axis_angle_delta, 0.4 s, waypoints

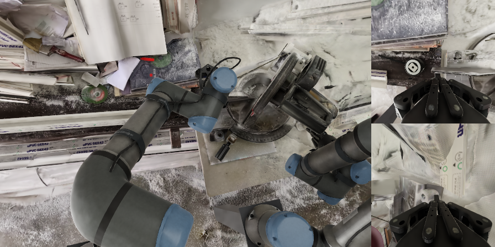R 323 -625 -33, 67 -3 -74, -74 -13 -66, 0. L 497 -178 46, 14 8 -99, -4 -100 -8, 1. Camera 168 5 1023, 26 -10 -96, -20 -98 5

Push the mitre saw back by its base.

right position: 0.4 0.2 0.2; rotation: -0.16 -0.86 0.48 0.4
left position: 0.8 0.2 -0.1; rotation: 0.78 -0.18 -0.60 0.4; gripper: 0.0
